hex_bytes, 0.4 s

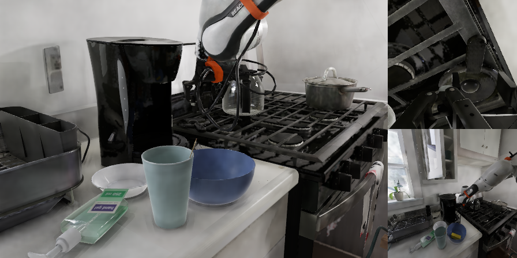R 23 231 983, -12 94 33, -94 0 -34, 48. Camera 334, 0 29 96, 100 2 0

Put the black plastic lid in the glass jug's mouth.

8037FD7FB800800800764
